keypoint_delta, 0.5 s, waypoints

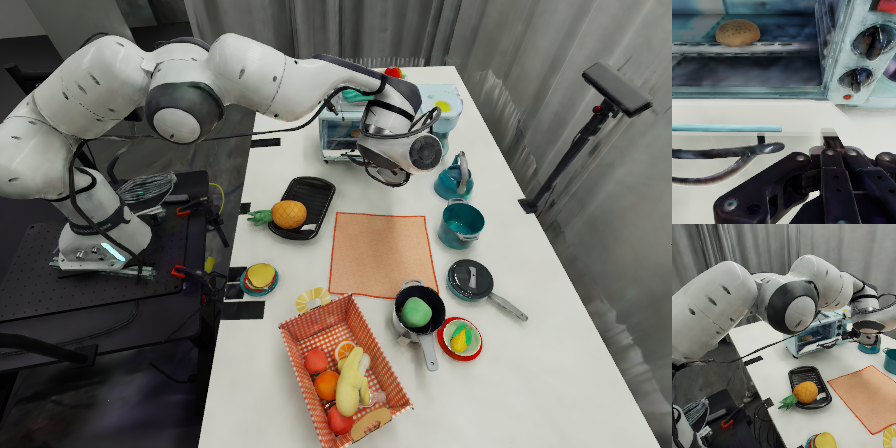R 181 663 772, 2 67 75, 100 0 -2, 0. Camera 793, -1 79 62, 100 1 0

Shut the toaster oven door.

R494472560494494506503494506
